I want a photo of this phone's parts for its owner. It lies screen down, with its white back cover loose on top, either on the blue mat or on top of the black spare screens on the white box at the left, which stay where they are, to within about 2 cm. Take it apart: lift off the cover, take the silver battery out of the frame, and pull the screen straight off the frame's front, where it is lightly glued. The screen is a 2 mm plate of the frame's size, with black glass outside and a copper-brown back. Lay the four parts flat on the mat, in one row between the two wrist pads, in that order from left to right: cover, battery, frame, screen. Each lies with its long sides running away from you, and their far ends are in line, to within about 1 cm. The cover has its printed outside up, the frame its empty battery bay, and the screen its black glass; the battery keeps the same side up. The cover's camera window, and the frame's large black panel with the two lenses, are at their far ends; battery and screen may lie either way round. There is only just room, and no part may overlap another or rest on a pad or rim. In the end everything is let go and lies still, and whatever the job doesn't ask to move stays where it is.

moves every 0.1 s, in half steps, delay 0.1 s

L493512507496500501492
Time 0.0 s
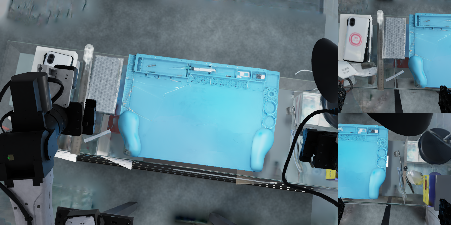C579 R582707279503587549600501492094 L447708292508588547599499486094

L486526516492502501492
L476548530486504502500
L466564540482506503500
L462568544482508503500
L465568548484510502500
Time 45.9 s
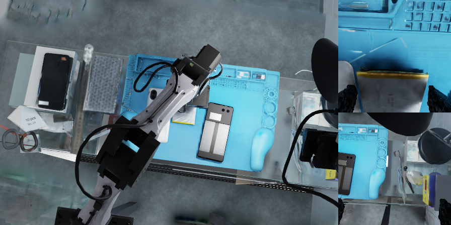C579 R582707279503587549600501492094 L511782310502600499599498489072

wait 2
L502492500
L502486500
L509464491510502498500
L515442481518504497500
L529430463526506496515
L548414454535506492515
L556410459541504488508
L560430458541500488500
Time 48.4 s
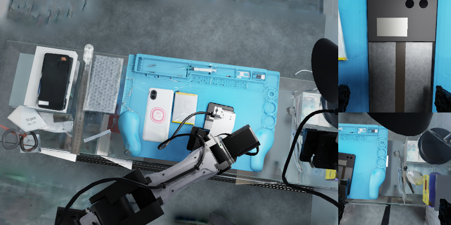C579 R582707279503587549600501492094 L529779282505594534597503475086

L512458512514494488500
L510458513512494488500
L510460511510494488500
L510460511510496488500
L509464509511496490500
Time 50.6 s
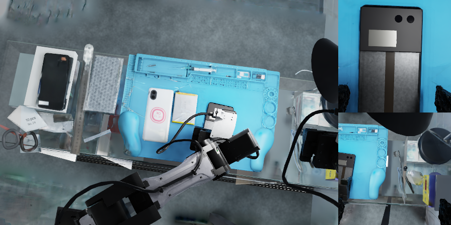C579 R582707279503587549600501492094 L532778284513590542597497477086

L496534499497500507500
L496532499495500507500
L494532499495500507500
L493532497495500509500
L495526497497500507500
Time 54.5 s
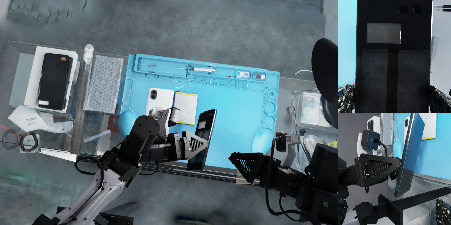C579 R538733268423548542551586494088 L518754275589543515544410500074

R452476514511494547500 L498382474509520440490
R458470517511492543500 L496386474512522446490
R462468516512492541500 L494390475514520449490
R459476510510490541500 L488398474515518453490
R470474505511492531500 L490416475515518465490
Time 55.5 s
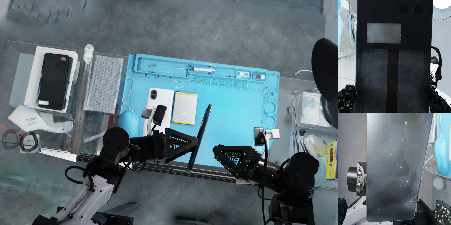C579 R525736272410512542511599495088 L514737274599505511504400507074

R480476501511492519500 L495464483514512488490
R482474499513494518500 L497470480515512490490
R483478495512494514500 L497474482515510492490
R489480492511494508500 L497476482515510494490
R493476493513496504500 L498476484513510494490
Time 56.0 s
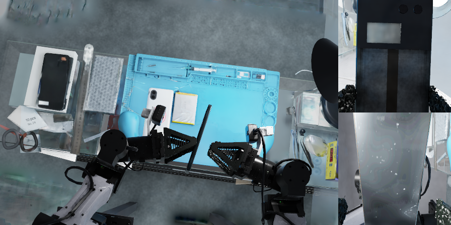C579 R522736274409502540500600494088 L513735273600501510501400506074

R495484493510498502500 L498478486513508494490
R495492493506498501500 L498482490512506496490
R495496493 L499488494508504497490
R495500495 L499492496
R497500494 L500494500
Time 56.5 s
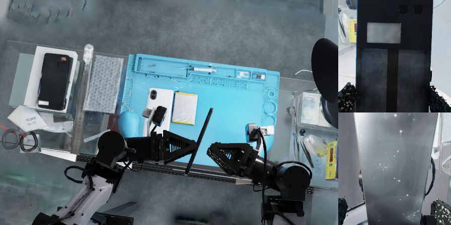C579 R522733273408499540499600499088 L513733272600499505498400501074

hold
hold
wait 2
R492500501
R484500504502498500500
R481500509
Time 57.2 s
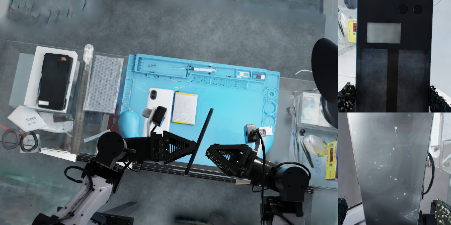C579 R521734272408499538499600499088 L513732271600498505498400500074

R484500515
R487502522
R488500524
R494498523502506500500
R494494525504506499500
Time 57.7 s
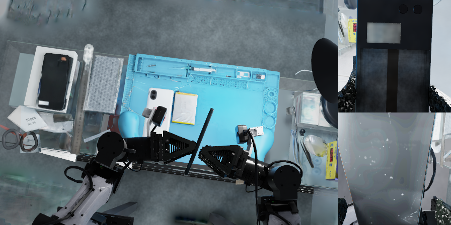C579 R517735272406500535499600498088 L513732271600498505498400500074

R494492525504506499500
R496490525504506499500
R500488524506506499500
R502488524506506499500
R501488522506506499500
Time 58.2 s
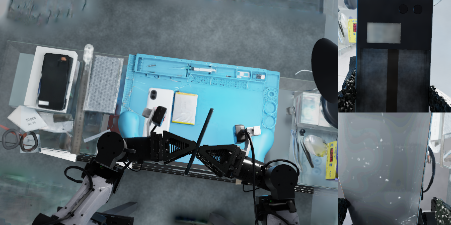C579 R515735272407500536499600497088 L513732271600498505498400500074

R501488522506504499500
R501490518506504499500
R500496512
R501498504
hold
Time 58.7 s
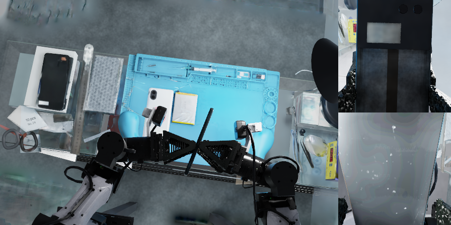C579 R516734275407500538499600499088 L513732272600498505498400500074

hold
hold
hold
R500500500500500500495
R500500500500500500495
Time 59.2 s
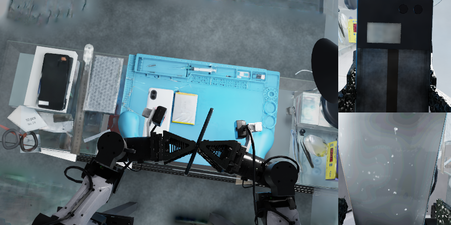C579 R516734275407499538499600500087 L513732272600498505498400501074

R500500500500500500494
R500500500500500500494
R500500500500500500494
R500500500500500500494
R500500500500500500494
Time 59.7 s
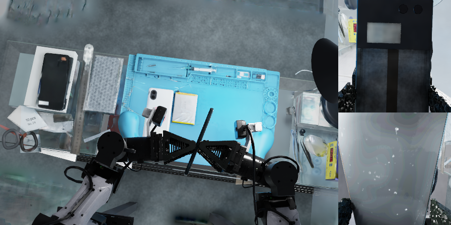C579 R516734275407499538499600500076 L513732272600498505498400501074

R500500500500500500494
R500500500500500500495
R500500500500500500495
R504500497500500500507
R508500497
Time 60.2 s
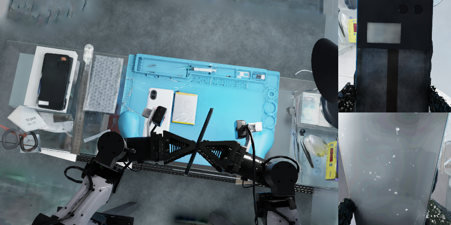C579 R516734275407499538499600500075 L513732272600498505498400501074

R515500494
R521500491
R521500489
R524500488
R526502488 L496500503
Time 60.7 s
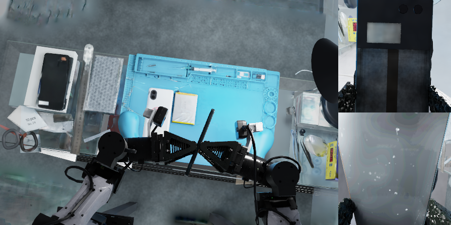C579 R516734274407499537499600500075 L514732271600498504498400500074

R529504489 L494502503
R531504489 L493504505
R531506491 L491504509498494500490
R529506493496506501500 L492506511498492500490
R528508498496508501500 L490508516496490503490
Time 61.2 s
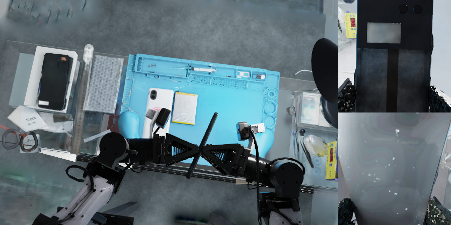C579 R517733272406499533499600501075 L514731269600498501498400499074

R524510500496510501500 L488508516496490503490
R518510499496508501500 L490510514496492503490
R509510493494504501500 L498510502
R507510491494504501500 L502510498
R507510493 L501508496
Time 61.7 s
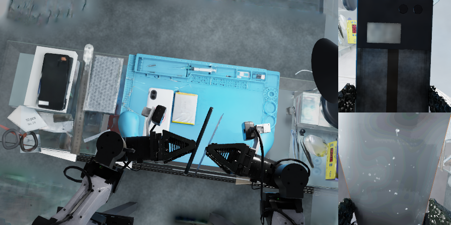C579 R520733273407499536499600502075 L513731272600498506498400500074

R503510495 L501508496
R502508500494502501500 L501506496
R500506500 L501504496
L501504496
L499504496
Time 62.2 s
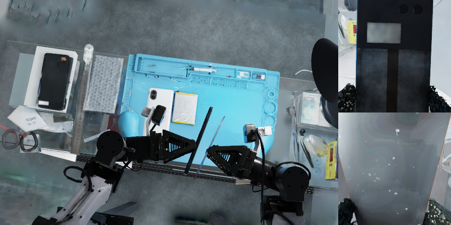C579 R521733272407499537499600501075 L513732272600498506498400500074

L500504498
L500504498
hold
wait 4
R506502499500498498505
R512504498499498494500
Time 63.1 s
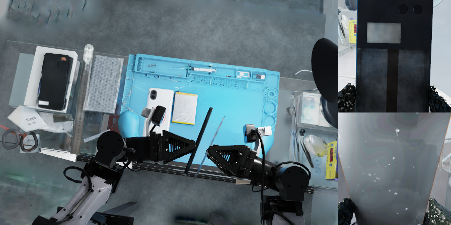C579 R521734272407499538499600500074 L513732272600499506499400500074

R521514503498496484500
R523518506498492472500
R522526513496486460500
R520540509491482455500
R518560501482480450500
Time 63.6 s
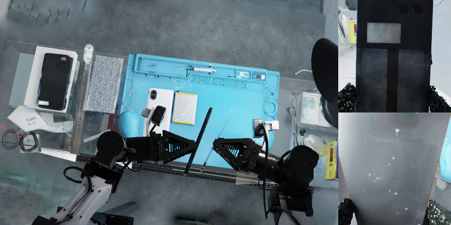C579 R526736277409512540512599497074 L513732272600499506499400501074

R523574503477482445500
R524574500477482441500
R526568496479480443500
R525562494481480444500
R526556498482482446500
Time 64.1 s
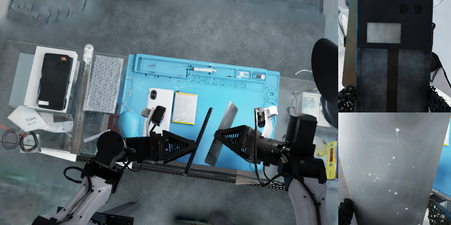C579 R531747282417547531545588487074 L513732272600499506499400501074

R523550503484482448500
R522546509484482448500
R524546512482482448500
R527546516482484448500
R529544516482484448500
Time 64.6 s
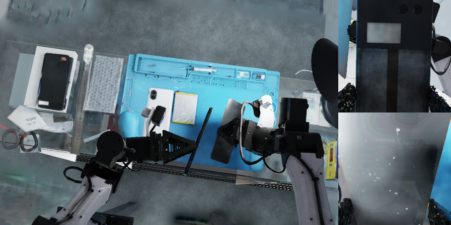C579 R537756285436575519573566484074 L513732272600499506499400501074

R530544513480486448500
R530542513480486448500
R532544513480486447500
R532542513480486447500
R535542515478486447500
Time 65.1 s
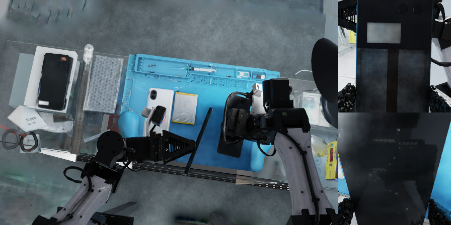C579 R543764290464593508591537484074 L513732272600499506499400501074

R534542513478488447500
R534540511478490451500
R526530500482492462500
R522526497486494474500
R515524494487498482500
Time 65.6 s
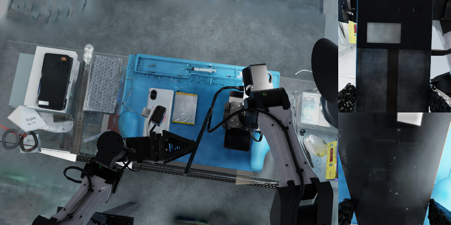C579 R548772294490600499599510489074 L513732272600499506499400500074

R509526495488498486500
R503526495488498488500
R500524498491498491500
R496522501493498493500
R496524501493498495500
